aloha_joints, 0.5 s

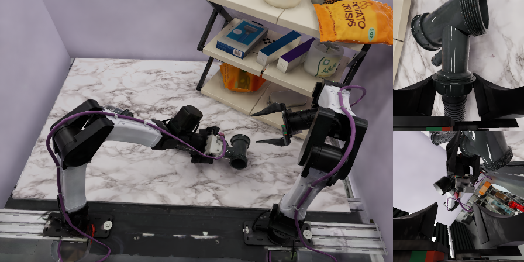R joints -22 95 72 -90 -58 23, 244 -232 211, 10 87 -48, -81 -21 -55, 74. L joints -52 110 61 9 24 47, 262 -107 49, 10 -80 -59, -91 16 -38, 67. Camera -261 -67 871, 59 2 -81, 4 -100 0
[-0.916, 1.914, 1.072, 0.151, 0.421, 0.814, 0.78, -0.376, 1.660, 1.251, -1.576, -1.015, 0.406, 0.86]

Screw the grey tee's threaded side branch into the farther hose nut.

[-0.928, 1.940, 1.037, 0.186, 0.364, 0.826, 0.30, -0.376, 1.660, 1.251, -1.577, -1.014, 0.406, 0.87]
